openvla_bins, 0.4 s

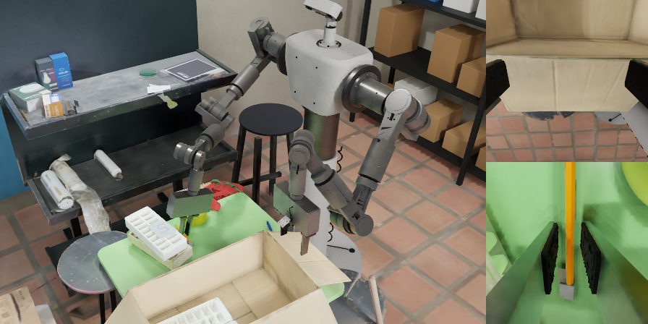R -223 265 1960, -22 88 42, 80 -8 60, 17. L 155 241 1580, 1 82 57, -53 -48 70, 94. Camera 1341, 0 -83 -56

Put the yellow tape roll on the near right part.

132 101 114 129 128 126 46 128 128 128 128 128 128 255
